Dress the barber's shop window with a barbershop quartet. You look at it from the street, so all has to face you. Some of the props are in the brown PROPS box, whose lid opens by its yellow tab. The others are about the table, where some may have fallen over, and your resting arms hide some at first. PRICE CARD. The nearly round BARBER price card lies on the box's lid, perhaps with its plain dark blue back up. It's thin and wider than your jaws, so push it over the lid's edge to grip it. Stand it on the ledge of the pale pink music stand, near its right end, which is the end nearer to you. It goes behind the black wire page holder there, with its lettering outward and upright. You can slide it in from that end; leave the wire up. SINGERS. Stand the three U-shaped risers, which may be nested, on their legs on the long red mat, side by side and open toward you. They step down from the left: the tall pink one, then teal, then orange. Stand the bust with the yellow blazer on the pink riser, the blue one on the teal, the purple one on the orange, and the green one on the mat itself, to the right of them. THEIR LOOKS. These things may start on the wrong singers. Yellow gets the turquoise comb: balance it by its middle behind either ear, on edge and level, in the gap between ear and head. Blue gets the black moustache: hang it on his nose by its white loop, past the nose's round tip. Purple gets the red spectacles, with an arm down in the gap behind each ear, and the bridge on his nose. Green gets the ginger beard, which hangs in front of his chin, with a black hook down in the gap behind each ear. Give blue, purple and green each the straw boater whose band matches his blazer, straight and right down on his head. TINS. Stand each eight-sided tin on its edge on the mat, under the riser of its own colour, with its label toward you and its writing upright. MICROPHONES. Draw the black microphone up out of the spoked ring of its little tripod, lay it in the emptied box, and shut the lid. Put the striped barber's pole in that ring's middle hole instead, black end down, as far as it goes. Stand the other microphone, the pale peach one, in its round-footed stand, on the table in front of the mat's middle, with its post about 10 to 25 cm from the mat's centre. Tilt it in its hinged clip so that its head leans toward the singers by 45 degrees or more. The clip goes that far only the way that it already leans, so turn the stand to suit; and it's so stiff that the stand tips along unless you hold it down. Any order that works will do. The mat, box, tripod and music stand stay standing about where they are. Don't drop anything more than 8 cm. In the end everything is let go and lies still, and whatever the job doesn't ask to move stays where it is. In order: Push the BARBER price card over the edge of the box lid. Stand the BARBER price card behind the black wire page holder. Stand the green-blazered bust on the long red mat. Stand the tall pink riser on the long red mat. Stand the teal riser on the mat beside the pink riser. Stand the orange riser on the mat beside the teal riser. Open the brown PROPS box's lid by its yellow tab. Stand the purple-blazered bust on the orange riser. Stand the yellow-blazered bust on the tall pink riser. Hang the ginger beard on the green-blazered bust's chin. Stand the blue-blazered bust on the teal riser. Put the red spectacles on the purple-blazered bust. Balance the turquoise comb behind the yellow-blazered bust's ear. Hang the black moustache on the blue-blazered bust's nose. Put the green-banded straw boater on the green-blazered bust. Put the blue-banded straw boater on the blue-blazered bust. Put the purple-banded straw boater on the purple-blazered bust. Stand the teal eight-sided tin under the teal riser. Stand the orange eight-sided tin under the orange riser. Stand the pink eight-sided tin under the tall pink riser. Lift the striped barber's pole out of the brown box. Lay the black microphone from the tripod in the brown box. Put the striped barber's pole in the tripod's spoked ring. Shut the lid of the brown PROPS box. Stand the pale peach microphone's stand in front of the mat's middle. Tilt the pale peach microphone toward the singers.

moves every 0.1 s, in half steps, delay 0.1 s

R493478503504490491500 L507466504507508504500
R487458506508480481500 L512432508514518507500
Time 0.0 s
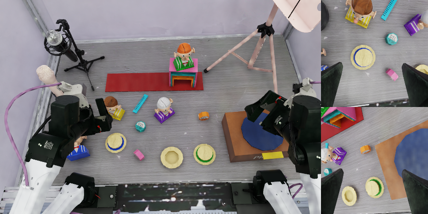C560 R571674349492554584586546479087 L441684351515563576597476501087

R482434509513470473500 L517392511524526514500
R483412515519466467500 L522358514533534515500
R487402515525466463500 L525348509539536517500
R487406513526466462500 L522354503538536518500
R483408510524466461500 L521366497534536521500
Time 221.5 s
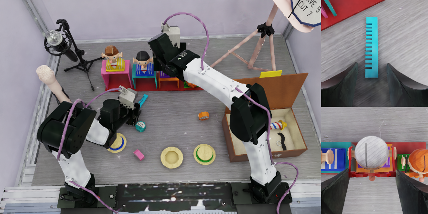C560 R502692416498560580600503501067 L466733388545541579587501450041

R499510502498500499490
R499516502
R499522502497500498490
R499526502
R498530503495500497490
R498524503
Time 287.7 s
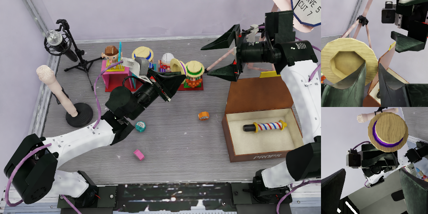C560 R528642376413537531524589462080 L510652373572472564549455425017

R468530522 L481462507507494483490
R470534523493502500500 L487476506503494488490
R471534522493502500500 L488480507504494491490
R474532521493502500500 L488482507503494492490
R478532519494504498500 L488482507503494492490
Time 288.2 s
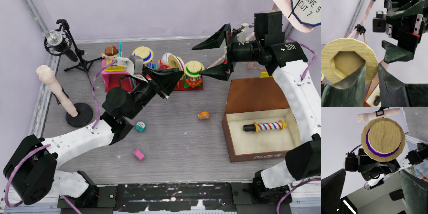C560 R522644378412536531524590463080 L508648373569467564547453425017

R477530516496504499500 L491484506503494492490
R477530516496504499500 L492488504502496494490
R478530514493504500500 L495492504
R484526513493504500500
R489526512493504500500
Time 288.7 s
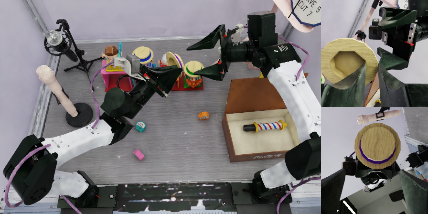C560 R519645379412536531524590464080 L507646374566463565547453425017

R494526513493502500500
R493528510494502498500 L503504499
R494526508494502498500 L503504499
R496524507494502498500 L503504499
R496522507494502498500 L503504499
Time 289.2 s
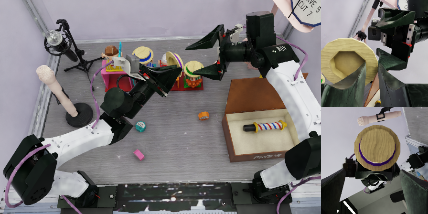C560 R519646379412536532524590463080 L507646374566463565547452426017

R497514505 L503504499
R498506503
hold
hold
hold
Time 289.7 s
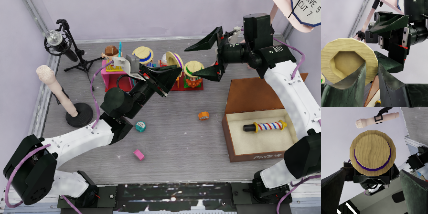C560 R518648380413537532524589461080 L507646374566463565547452426017

hold
R489504505
R478510512
R481510511
R478514514
R482514517
R483510515
R483510515
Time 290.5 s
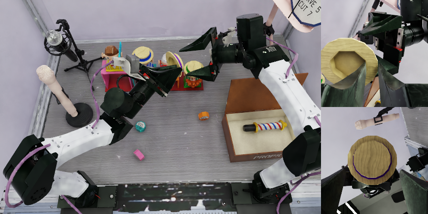C560 R514650382413537531524589461080 L507646374566463565547452426017

R486508514
R487508513
R488508511
R486506510
R488506511
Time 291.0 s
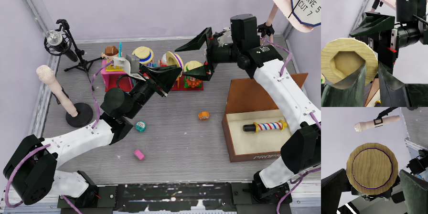C560 R511652383413537531524589461080 L507646374566463565547452426017

R492506509
R497504508
R499502504
R499500504
hold
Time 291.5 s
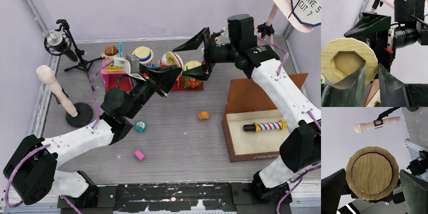C560 R510652384413537531524589461080 L507646374566463565547452426017

hold
hold
R501500503500500500460
R502500501500500500460
R500500500500500500460
R500498500500500500460
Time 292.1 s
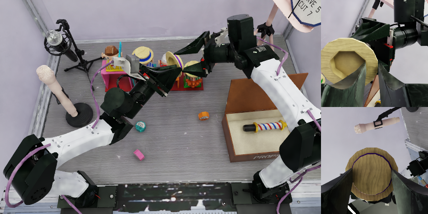C560 R510653385413538531524589461056 L507646374566463566547452426017

R500498500500500500460
R500498500500500500460
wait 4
L500502500499500502540
L500502500499500502540
L500500500500500500540
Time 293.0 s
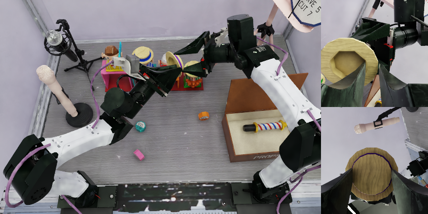C560 R510653385413538531524589461056 L507647374566464566548452426052

L499496497501500498511
R501496498 L499494497503500499507
R501496498 L498494499
R500496500 L498494499
R501496498 L498494499
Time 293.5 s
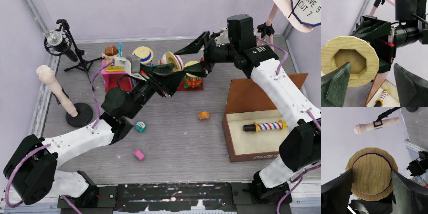C560 R510653385413538531524589461056 L507647374566465566548452426063

R501496498 L499494497
R501496498 L498494499
R500496500 L498494499
R500496500 L484494492
R500496500 L472494484
L452498470500500500500
L438502463498500503500
L447524474487502515500
L465548488476504529500
R498508511509500489490 L480576501465506542500
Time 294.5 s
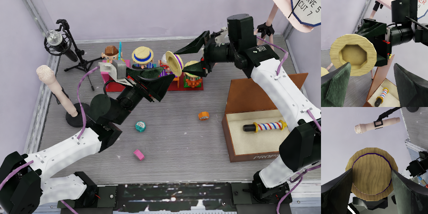C560 R510653385413537531524589461056 L497644369566464566549454426063

R496516521521498480490 L488596507458506549500
R494522534530496470490 L488590507458506549500
R492534540537494462490 L484574502462508546500
R494542542538494458490 L482566498464508546500
R497544541540496455490 L479566496464508546500
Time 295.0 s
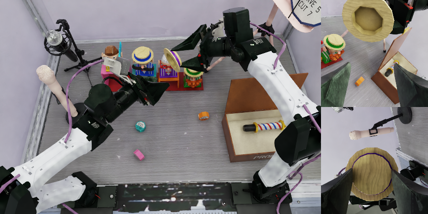C560 R508653391418544536536590474057 L494659371572499569560452436063

R498544542540496455490 L478566493464508546500
R500542543543496454490 L476568493463508548500
R500540546543494454490 L476574493463506548500
R500540546544494452490 L476578493462506549500
R499538548544494452490 L472578491463506548500
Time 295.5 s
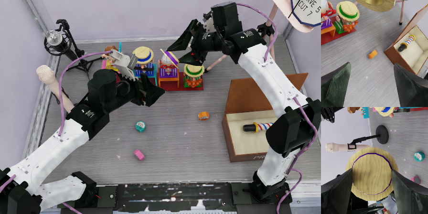C560 R506658398428553545558582496057 L490670370570531564570457444063

R502538547544496452490 L470572492463506548500
R504536548544496452490 L467568492464506546500
R504534551544496452490 L468564490463506545500
R504530555546496454490 L465564491464506546500
R503530557546496454490 L463564490464506546500
